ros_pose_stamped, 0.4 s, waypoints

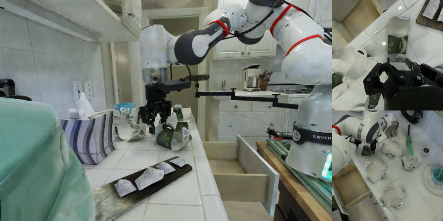R 522 -5 259, -2 -1 -100, 55 84 -2, 60. Camera 428 550 450, 11 -97 -21, -99 -11 -2
pose: {position: {x: 0.5219, y: -0.0053, z: 0.2586}, orientation: {x: -0.286, y: -0.958, z: 0.009, w: 0.010}}
gripper: {position: 0.0605}

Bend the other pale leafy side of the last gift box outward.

pose: {position: {x: 0.5200, y: 0.0019, z: 0.2418}, orientation: {x: -0.261, y: -0.947, z: -0.048, w: 0.183}}
gripper: {position: 0.0466}
